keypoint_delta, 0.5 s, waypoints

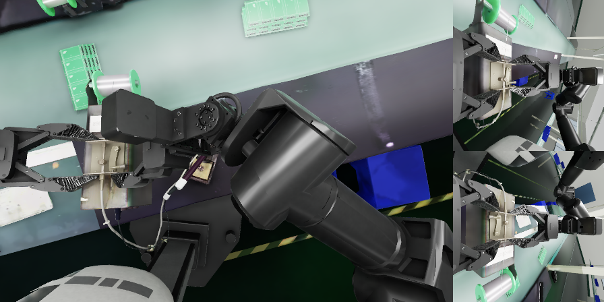R -212 418 -20, -85 50 -17, -7 22 97, 64. L -248 421 -23, 92 39 -4, 5 -21 -98, 64. Camera 707, -1 100 -2, 100 1 0

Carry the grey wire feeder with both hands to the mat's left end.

R441522489500506531499484452 L448526478502506555502485476
